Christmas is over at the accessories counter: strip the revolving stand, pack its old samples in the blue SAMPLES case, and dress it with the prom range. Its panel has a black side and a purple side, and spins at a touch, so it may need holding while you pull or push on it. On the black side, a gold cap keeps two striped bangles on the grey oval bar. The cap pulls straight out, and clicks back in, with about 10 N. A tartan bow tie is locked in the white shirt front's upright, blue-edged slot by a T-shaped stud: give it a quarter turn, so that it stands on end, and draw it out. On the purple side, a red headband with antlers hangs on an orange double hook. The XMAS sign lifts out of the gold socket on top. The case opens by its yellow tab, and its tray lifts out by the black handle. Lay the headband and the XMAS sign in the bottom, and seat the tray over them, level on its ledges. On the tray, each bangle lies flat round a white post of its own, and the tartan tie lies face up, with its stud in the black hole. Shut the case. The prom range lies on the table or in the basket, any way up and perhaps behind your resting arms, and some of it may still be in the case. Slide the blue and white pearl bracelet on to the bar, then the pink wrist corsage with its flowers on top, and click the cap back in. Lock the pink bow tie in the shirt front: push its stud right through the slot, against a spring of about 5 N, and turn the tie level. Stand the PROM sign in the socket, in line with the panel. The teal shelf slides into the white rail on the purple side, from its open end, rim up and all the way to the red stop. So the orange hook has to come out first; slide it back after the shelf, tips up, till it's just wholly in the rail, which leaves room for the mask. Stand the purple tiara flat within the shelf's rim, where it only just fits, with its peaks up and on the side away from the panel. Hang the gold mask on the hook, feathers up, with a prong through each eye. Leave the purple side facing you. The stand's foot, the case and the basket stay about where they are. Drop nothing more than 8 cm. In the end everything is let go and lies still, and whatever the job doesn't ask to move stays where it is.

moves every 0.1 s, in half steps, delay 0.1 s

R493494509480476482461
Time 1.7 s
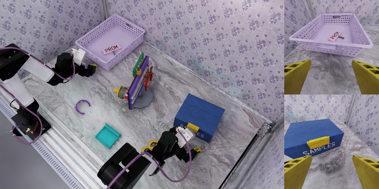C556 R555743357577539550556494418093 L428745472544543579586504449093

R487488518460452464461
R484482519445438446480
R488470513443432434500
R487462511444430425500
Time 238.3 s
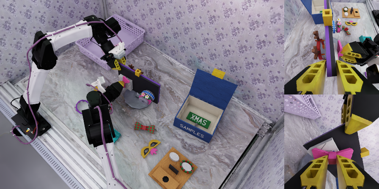C556 R478733427563499578534411471018 L478720439552572453435497424019

R525522514507502508490 L493496477491502504500
R525522514504504505490 L493496477491502504500
R525522514504504505490 L493496477491504504500
R525522514504502505490 L493496477491504504500
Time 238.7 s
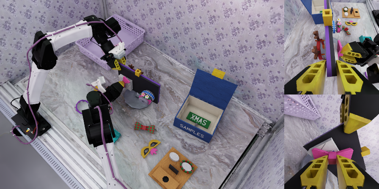C556 R478733427563499578536412469018 L478720439552572453435497424019

R525522514504502505490 L493496477491504504500
R525522514504502505490 L493496477491502504500
R525522514 L493496477491504504500
R525522514 L493496477491504504500
R525524514 L493496477491504504500
R525526514 L493496477491502504500
R525530514505502507490 L493496477491502504500
R525534514507502508490 L493496477491504504500
R525534514511502513490 L493496477491504504500
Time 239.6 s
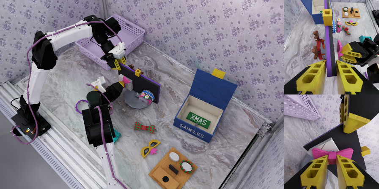C556 R478733427563498578537413468018 L478720439552572453435497424019

R525534514513502517490 L493496477491504504500
R523534515510502515490 L493496477489502504500
R523534515508502514490 L493496477489502504500
R523534515506502510490 L491496478489504504500
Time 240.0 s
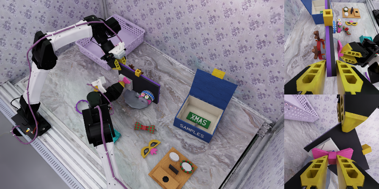C556 R478733427563497578542417463018 L478720439552572453435497424019

R525534514503502507490 L491496476489504504500
R523534515 L491496476489502504500
R522534513 L491496476489502504500
R522534513 L491496476489504504500
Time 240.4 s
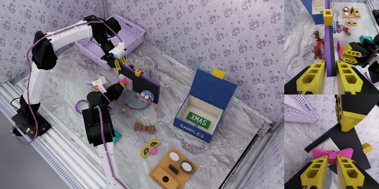C556 R478733427563497578544418462018 L478720439552572453435497424019

R523534515 L491496476489504504500
R525532514 L491496476489502504500
R522534513 L491496476489502504500
R522534513 L491496476489504504500
R523532515 L491496476489504504500
R525536514503502507490 L491496476489502504500
R524538512507502512490 L491496476489502504500
R522538513515502522490 L491496476489504504500
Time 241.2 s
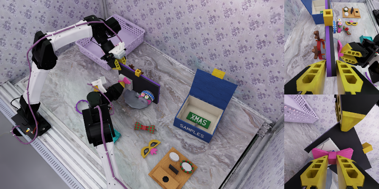C556 R478733427563497578544419461018 L478720439552572453435497424019

R524538512522502530490 L491496476489504504500
R522538513525502533490 L491496476489502504500
R522538513526502535490 L491496476489502504500
R522538513521502528490 L491498476489502504500
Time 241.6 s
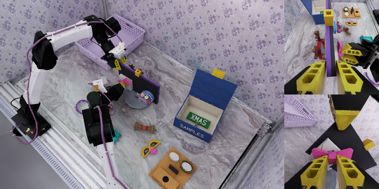C556 R478733427563497577552428454018 L478720439552571453435498424019

R522538513517502523490 L488498475487504505500
R522538513511502517490 L488498475487504505500
R521538511507502512490 L488498475488502507500
R521538511503502507490 L488498475488502507500
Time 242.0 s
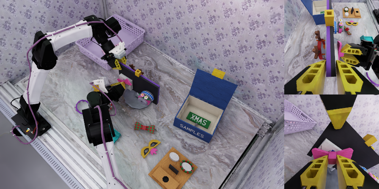C556 R478733427564497577559437449018 L478720439552571454435498424019

R521538511500502506490 L488498475488502507500
R521538511 L488498475487504505500
R521538511 L488498475487504505500
R521538511 L488498475488502507500
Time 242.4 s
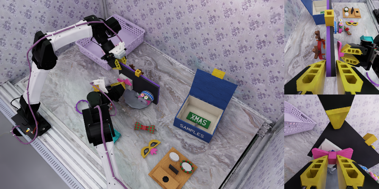C556 R478733427564497577560439448018 L478720439552571454435498424019

R521538511 L488498475488502507500
R521538511 L488498475488502507500
R521538511 L488498475487504505500
R521540511503502507490 L488498475487504505500
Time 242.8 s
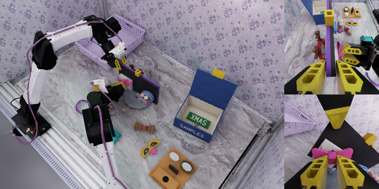C556 R478733427564497577560439448018 L478720439552571454435498424019

R521540511507502512490 L488498475488502507500
R521540511518500525490 L488498475488502507500
R521540511528500539490 L488498475488502507500
R521540511537500548490 L488498475488502507500
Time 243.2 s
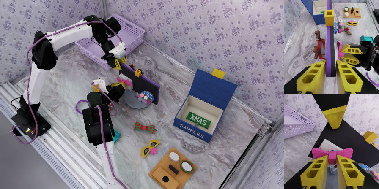C556 R478733427564496577565448444018 L478720439553571454435499424019

R521540511542500555490 L488498475488504507500
R521540511542500555490 L488498475488504507500
R521540511539500552490 L488498475488502507500
R521538511533502543490 L488498475488502507500
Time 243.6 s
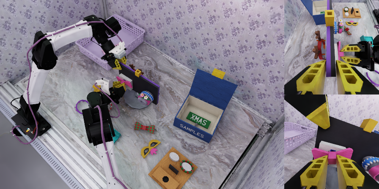C556 R478734427564496577574474437018 L478720439553571454435499424019

R521538511527502537490 L488500475488502507500
R521538511520502529490 L488500475488502507500
R521536511515502522490 L488500475488502507500
R521536511508502514490 L488500475487502505500
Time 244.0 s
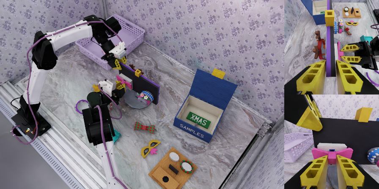C556 R478734427564496576576497436018 L478720439553571454435499424019

R519536512501502508490 L488500475488502507500
R519536512 L488500475488502507500
R521536511 L488500475488502507500
R521536511 L488500475488502507500
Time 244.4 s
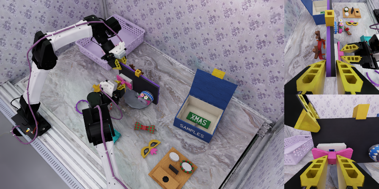C556 R478734427564496576576504436018 L478720439553571454435499424019

R519536512494502500490 L488500475487502505500
R519536512494502500490 L488500475487504505500
R521536511493504498490 L488500475487504505500
R519536512493502498490 L488500475488502507500
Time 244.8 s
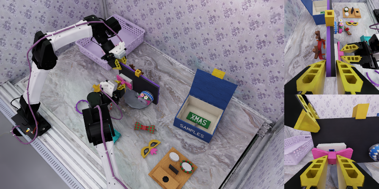C556 R478734427564496576576504436018 L478720439553572454435499424019

R519536512493502498490 L488500475488502507500
R510528503496502500525 L491500488493500503500
R500520496498502501525 L494500502496500501500
R495518493498502501520 L496500506498498501500
R481516496497494499500 L499500513501498497500
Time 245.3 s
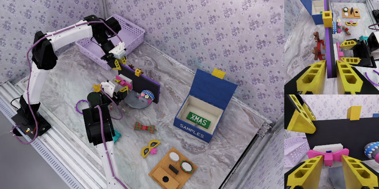C556 R480734426567496574574505433041 L478720439552571453435497424019

R482516498497492499500 L499500513
R482518498497492499500 L499500513
R483522500495492498500 L499500515
R483524500492492497500 L501500515
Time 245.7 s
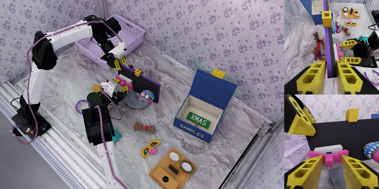C556 R480733426568495574574508433041 L478720439552571453435497424018

R467558481480492499500 L501500515
R448590460467492502500 L501500515
R430604428449488511530 L501500515
R409600406437484520530 L501500513
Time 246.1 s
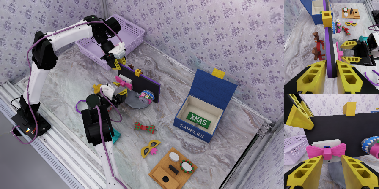C556 R478739422567500574574505433048 L478720439552571453435497424018

R426572361428488530515 L501500513
R453560325422494536500 L502500510
R473558311410500539500 L502500510
R475560304399502543500 L503500507
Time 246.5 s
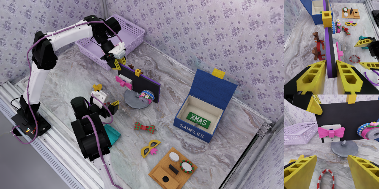C556 R466740409560525576578505438071 L478720439552571453435497424018

R459558347392502548500 L503500507
R443546389390504553500 L503500507
R429526450402506557500 L503500507
R426518492411506558500 L503500507
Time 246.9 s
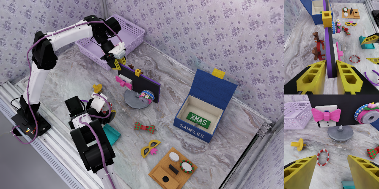C556 R458740400548560565578505438071 L478720439552571453435497424018

R449548502424506542500 L503500507
R486600492430504524500 L503500507
R516630458436502505500 L503500507
R518614451448500498500 L503500507
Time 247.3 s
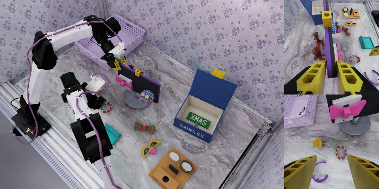C556 R450737409534577553575512435071 L478720439552571453435497424018

R509578456463498497500 L502500506
R505556462471498496500 L502500506
R505552464473498495500 L503502501
R507552463472498494500 L504502499
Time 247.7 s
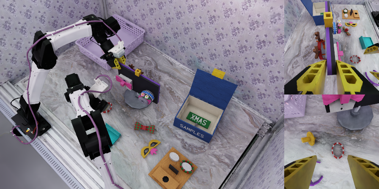C556 R451743408533582547575508434071 L477719440553570452435497424018

R507552463472498494500 L504504499
R508552465474500493500 L504502499
R508544469476500494500 L503504501
R506528476483500496500 L501502502
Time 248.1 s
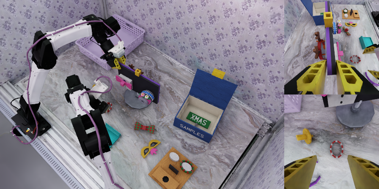C556 R452748406534585541575502434071 L477719440553570452435497424018

R504508483490500497500
R502498493
R501496497
R500496500
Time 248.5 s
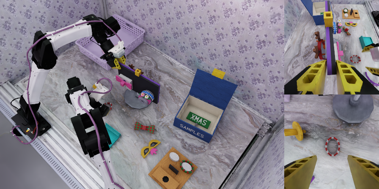C556 R452749403535586537575498434071 L477720440553571453435498424018

hold
hold
R499496503
hold
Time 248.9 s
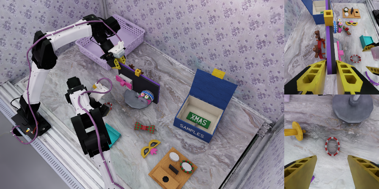C556 R452749403535586537575498434071 L477720440553571453435498424018

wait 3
R506514515504498500500
R513532527509496501500
R519548527507498502500
R526562522502498499500
R521560516
R513552512
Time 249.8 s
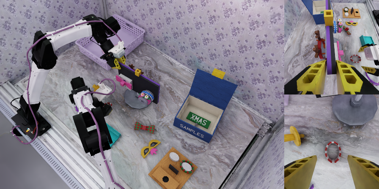C556 R455753407535585539574501433071 L477720440552571453435498424018

R508542505497494499500
R508538503497496499500
R506534500497496497500
R506532498495496498500
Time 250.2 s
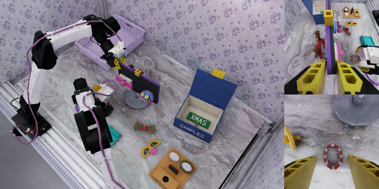C556 R456756408535585539574501433071 L477720440552571453435498424018

R505528496495496498500
R503526497
R504524499
R506524498
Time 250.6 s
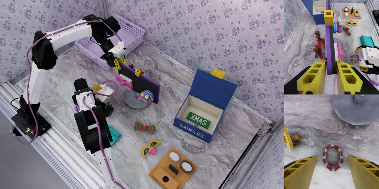C556 R456757408535585539574500433071 L477720440552571453435498424018

R505520496
R503514497
R499506498
hold
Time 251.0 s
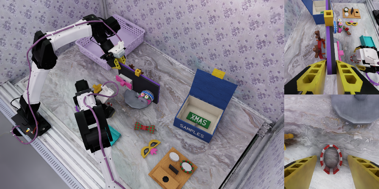C556 R457760408535586538575498434071 L477720440553571453435498424018

hold
hold
hold
hold
R500500500500500500460
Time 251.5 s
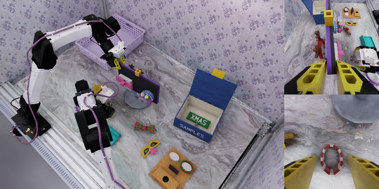C556 R457760408535586538575499434071 L477720440553571453435498424018

R500500500500500500460
R500500500500500500460
R500500500500500500460
R500500500500500500460
